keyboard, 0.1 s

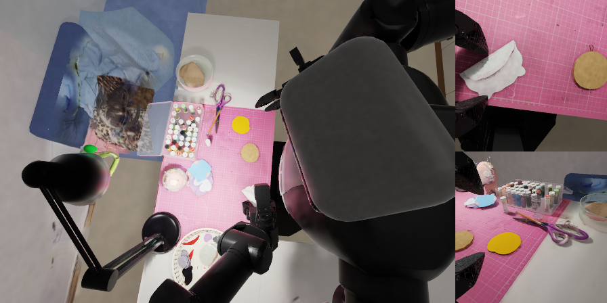R 124 770 316, -77 58 -26, 55 82 19, 85. L 118 865 -34, 3 94 34, 100 -6 6, 63. Camera 882, 0 98 19, 100 0 0

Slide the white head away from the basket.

L> a2 w2 i1 e1
